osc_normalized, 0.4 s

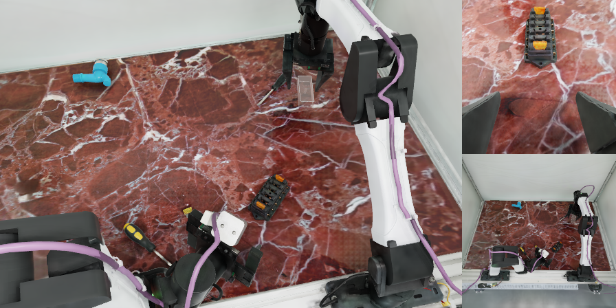R 485 -299 72, 13 -3 -99, 29 96 1, 60. L 151 -67 42, 69 -69 -23, -71 -70 -1, 89. Camera -118 -3 724, 55 -11 -83, -19 -98 0

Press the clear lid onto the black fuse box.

[0.090, -0.044, -0.055, 0.001, -0.056, 0.020, -0.32, 0.000, 0.000, 0.000, 0.000, 0.000, 0.000, -0.98]
